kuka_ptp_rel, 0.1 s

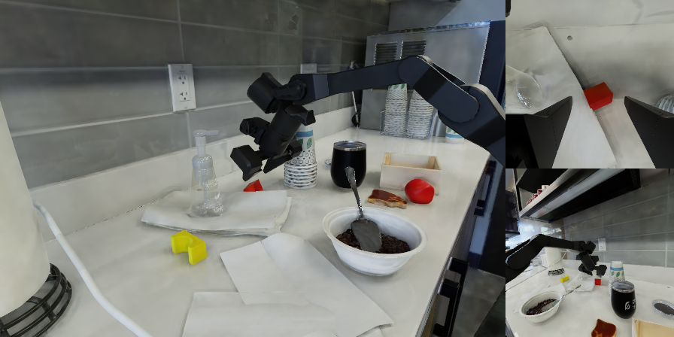R joints 12 137 128 -46 2 3, 590 119 67, 57 8 -82, 14 -99 0, 67. Camera 59 535 302, 76 -58 -31, -61 -79 -3

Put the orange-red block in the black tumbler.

PTP_REL {A1 -0.38, A2 0.48, A3 -1.45, A4 2.63, A5 -0.76, A6 -1.24}
GRIP(68.4)
